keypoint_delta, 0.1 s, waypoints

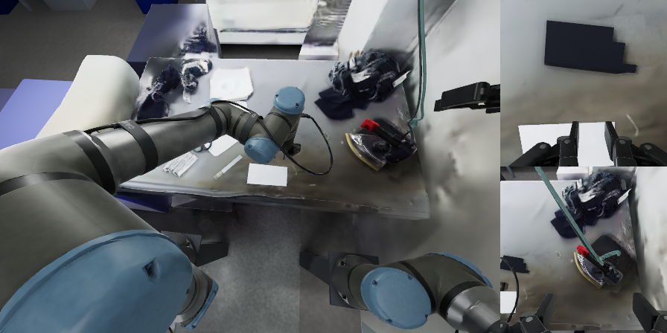R 393 337 246, 5 89 46, 99 0 -11, 88. L 65 684 312, 0 100 0, 98 0 -18, 33. Camera 752, -7 93 37, 100 7 0

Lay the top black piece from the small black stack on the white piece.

L470500580504500497496500503
